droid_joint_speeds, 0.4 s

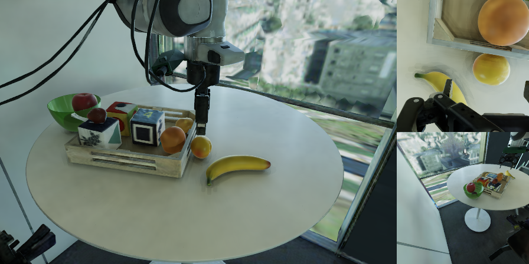R joints -4 26 -7 -107 3 133 47, 627 -117 103, 0 0 -100, 84 55 -1, 87. Camera 166 -416 398, 72 48 -50, 57 -82 3

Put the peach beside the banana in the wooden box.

[0.00, 0.00, 0.00, 0.00, 0.00, 0.00, 0.00, 0.01]
